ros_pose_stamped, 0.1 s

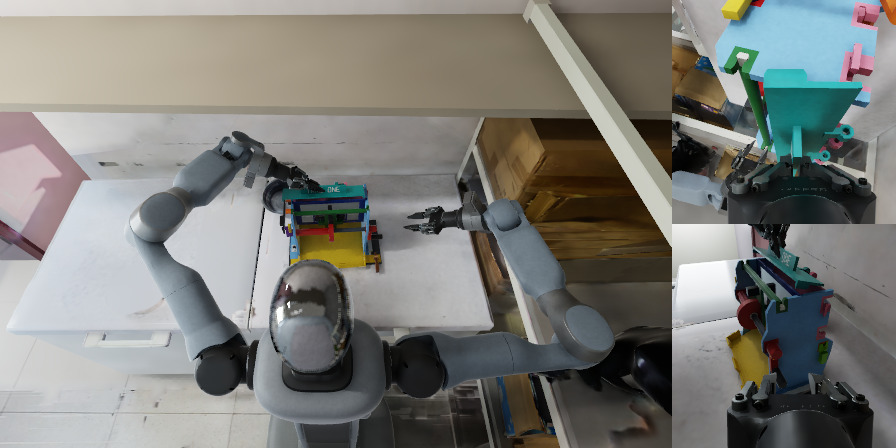R 477 -269 225, 30 78 -55, 94 -35 0, 39. L 563 13 291, -9 -87 -48, 96 6 -27, 7. Camera -174 -43 1177, 56 1 -83, 1 -100 -1
right_pose: {position: {x: 0.4772, y: -0.2694, z: 0.2249}, orientation: {x: -0.724, y: -0.501, z: -0.390, w: 0.268}}
right_gripper: {position: 0.0392}
left_pose: {position: {x: 0.5632, y: 0.0132, z: 0.2913}, orientation: {x: 0.538, y: 0.671, z: -0.427, w: 0.278}}
left_gripper: {position: 0.0070}

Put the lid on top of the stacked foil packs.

right_pose: {position: {x: 0.4772, y: -0.2694, z: 0.2250}, orientation: {x: -0.724, y: -0.501, z: -0.391, w: 0.268}}
right_gripper: {position: 0.0394}
left_pose: {position: {x: 0.5630, y: 0.0082, z: 0.2912}, orientation: {x: 0.539, y: 0.671, z: -0.428, w: 0.277}}
left_gripper: {position: 0.0000}
